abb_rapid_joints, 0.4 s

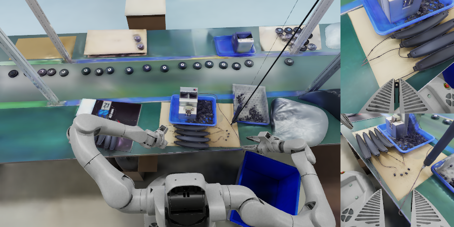R joints -110 -63 50 -104 31 -19 62, 364 -428 100, 40 49 -77, 77 -64 0, 69. L joints -66 41 148 -133 -125 10 37, 412 83 59, 31 -21 -93, -56 -83 0, 9. Camera -95 39 1341, 49 0 -87, -4 -100 -2
T_ROB_R: MoveAbsJ [-109.9,-63.4,50.5,-103.7,30.7,-18.8,61.7], vmax, fine, tool0;
T_ROB_R: g_MoveTo 68.7;
T_ROB_L: MoveAbsJ [-65.7,41.4,147.5,-132.8,-125.0,10.0,36.8], vmax, fine, tool0;
T_ROB_L: g_MoveTo 8.8;

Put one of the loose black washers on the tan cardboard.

T_ROB_R: g_MoveTo 69.6;
T_ROB_L: MoveAbsJ [-65.3,42.1,149.0,-132.6,-122.5,9.8,35.7], vmax, fine, tool0;
T_ROB_L: g_MoveTo 7.0;
